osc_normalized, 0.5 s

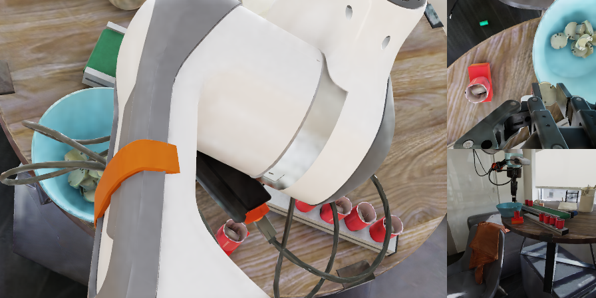R 558 -196 114, 0 13 -99, 81 59 8, 25. Camera 298 0 711, 40 -34 -85, -14 -94 31

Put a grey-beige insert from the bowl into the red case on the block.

[-0.105, -0.132, 0.020, -0.029, -0.063, 0.557, 1.00]
